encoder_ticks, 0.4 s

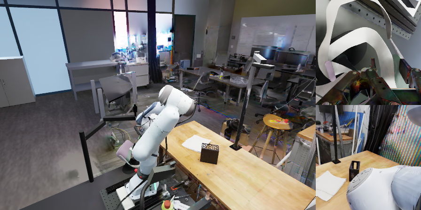R joints 125 -32 -75 -169 -2 130 -55, 1 232 122, -65 -13 -75, -66 -39 64, 42. Camera -408 -792 1020, 47 78 -40, 86 -52 0
3467,1689,1192,123,2030,3532,1425,42

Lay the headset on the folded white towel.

3490,1702,1171,123,2039,3544,1419,42
